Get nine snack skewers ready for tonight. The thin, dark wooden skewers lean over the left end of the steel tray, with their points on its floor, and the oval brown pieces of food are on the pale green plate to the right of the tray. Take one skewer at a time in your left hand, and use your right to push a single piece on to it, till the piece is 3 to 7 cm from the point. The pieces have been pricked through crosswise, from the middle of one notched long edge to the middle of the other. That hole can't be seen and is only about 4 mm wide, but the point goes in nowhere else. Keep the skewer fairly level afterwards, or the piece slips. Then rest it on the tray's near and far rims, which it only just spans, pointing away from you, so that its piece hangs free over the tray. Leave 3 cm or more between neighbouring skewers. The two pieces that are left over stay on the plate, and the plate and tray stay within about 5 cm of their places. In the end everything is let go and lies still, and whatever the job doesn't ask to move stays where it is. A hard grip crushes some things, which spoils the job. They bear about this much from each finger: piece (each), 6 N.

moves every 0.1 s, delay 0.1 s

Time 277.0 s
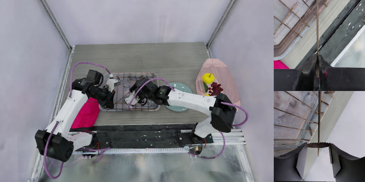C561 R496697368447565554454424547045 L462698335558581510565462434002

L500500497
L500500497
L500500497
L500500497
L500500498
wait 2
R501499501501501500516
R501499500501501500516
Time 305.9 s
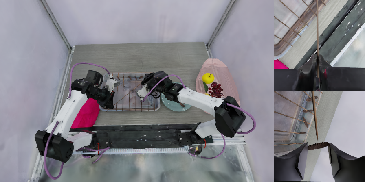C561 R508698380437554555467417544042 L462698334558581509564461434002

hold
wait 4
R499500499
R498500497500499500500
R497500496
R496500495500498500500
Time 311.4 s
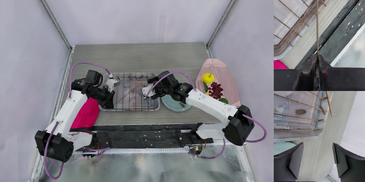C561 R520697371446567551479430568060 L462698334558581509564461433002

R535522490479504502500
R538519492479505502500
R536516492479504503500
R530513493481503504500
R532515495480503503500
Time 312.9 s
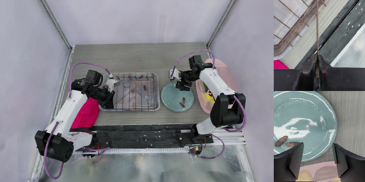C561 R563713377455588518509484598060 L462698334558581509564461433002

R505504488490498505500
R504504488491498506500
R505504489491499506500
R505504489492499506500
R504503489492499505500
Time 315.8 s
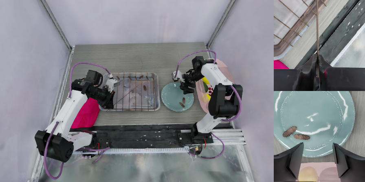C561 R568719371457590498500502600060 L462698334558581509564461433002

R506508472502477478500
R507508472503477478500
R507508472503477477500
R508507474503478478500
R509504484503484483500
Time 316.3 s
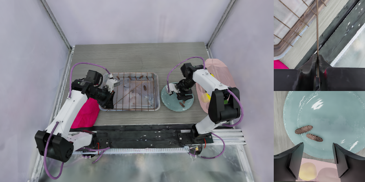C561 R566723360478597488472505596060 L462698334558581509564461433002

R510503487503486485500
R510502489504488486500
R508503488504488486500
R506501489504488488500
R507499495504492490500
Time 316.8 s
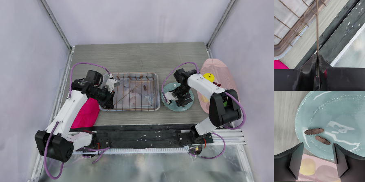C561 R566726354495599486457511590060 L462698334558581509564461433002

R507500496504493491500
R506500496504492491500
R505501493504491491500
R505500494504492491500
R506498497505494493500
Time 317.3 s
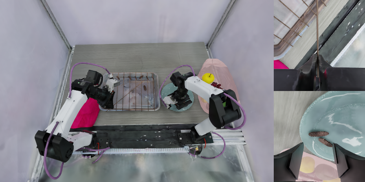C561 R566727351503599485450514586060 L462698334558581509564461433002

R506497500505496495500
R506497501504498496500
R505497502504498497500
R505497502504498497500
R505497502504498496500
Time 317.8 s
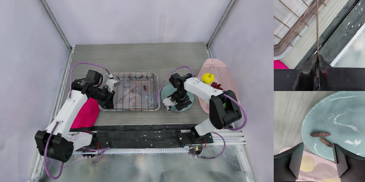C561 R567727350506599486448515584060 L462698334558581509564461433002

R504498501503498497500
R503499501502499498500
hold
hold
hold
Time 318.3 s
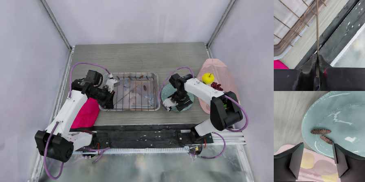C561 R568726351509599489447514584060 L462698334558581509564461434002

hold
hold
R499506497500500500506
R498511496500500500506
R498511496500500500505
R497511499501501500492
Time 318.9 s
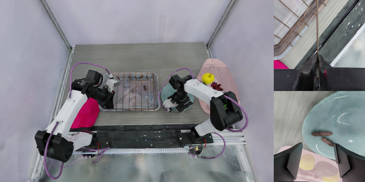C561 R568728350509599489447514584066 L462698334558581509564461434002

R497510502501501501492
R498511502501501500493
R498509502
R498510502
R499511501
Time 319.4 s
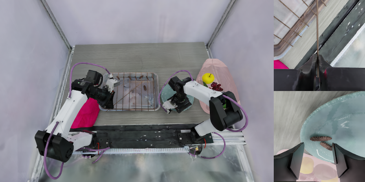C561 R568731350508599491446512583058 L462698334558581509564461434002

R499514500
R500512499
R499509500
R499506500
R500505500
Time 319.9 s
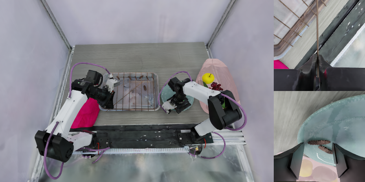C561 R567733351508599492446511583058 L462698334558581509564461434002

R500505499498502499500
R500505498497502499500
R500504498
hold
hold
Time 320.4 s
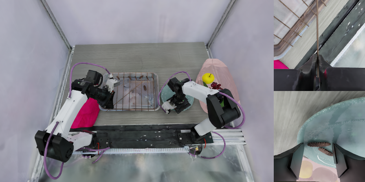C561 R567735350509599490447513584058 L462698334558581509564461434002

hold
R500500500499500500485
R500500500499500500485
R500500499499500500489
R500499498
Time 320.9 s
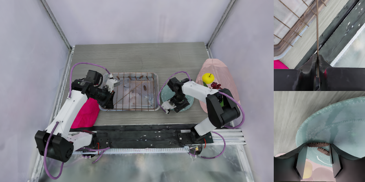C561 R567735351509599491447513584045 L462698334558581509564461434002

R501499498
R501499498
R500499498
R500499498
R500499498
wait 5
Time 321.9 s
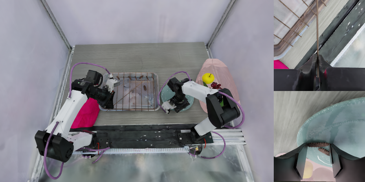C561 R567735350509599490447514584045 L462698334558581509564461434002

R499493501
R499487502
R493476506504499503500
R487468513508499505500
R476461521515498509500
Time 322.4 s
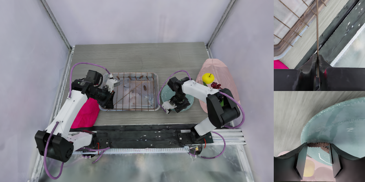C561 R567732349510599487447516583045 L462698334558581509564461434002

R467457526519497512500
R461457529522496515500
R458457532523496516500
R457461534525496517500
R454462538526496518500
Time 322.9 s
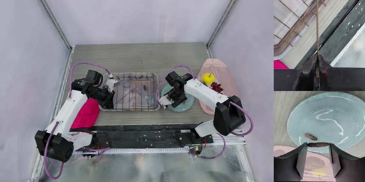C561 R557719356498600504442495581045 L462698334558581509564461434002

R452466541528497519500
R450468545529497520500
R460473538525498517500
R460473539525498518500
R458473539526498519500
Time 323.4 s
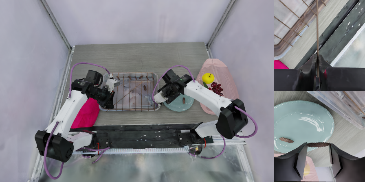C561 R544713364482596523440471575045 L462698334558581509564461434002

R453474539528497520500
R453477535528497520500
R462479530525498518500
R467479527524499517500
R470478525523500516500
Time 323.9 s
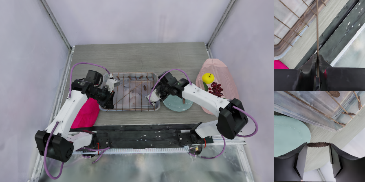C561 R531711371467586539442449564045 L462698334558581509564461434002

R472478522522500515500
R474477521521501515500
R480477520519502513500
R482477518517502512500
R483478517516502512500
